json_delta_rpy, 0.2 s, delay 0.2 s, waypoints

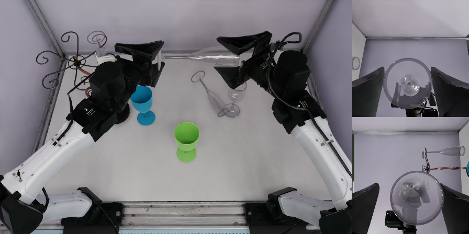R 324 -108 431, 81 59 -2, -2 -1 -100, 88. L 331 65 424, 93 -36 -4, 3 -3 100, 69. Camera -184 2 958, 51 2 -86, 0 -100 -3

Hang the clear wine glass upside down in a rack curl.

{"right": {"position": {"x": -11.1, "y": -8.4, "z": -0.2}, "grip": 1.00}, "left": {"position": {"x": -0.5, "y": 0.2, "z": 5.4}, "rotation": {"roll": -0.7, "pitch": -0.6, "yaw": -0.8}, "grip": 0.65}}
